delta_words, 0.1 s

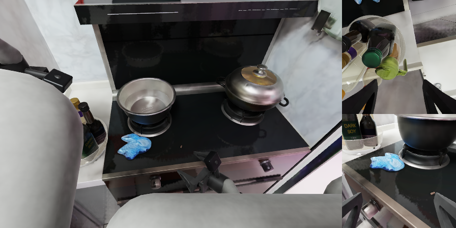R 69 531 284, -74 17 65, 66 0 75, 89. L -327 305 314, 0 100 0, -8 0 -100, 55. Base. Camera 636, 1 72 70, 100 -2 0

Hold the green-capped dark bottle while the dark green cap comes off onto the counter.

R right 0 tipaway 0 close 1 L right 0 tipaway 0 close 1 B509502497
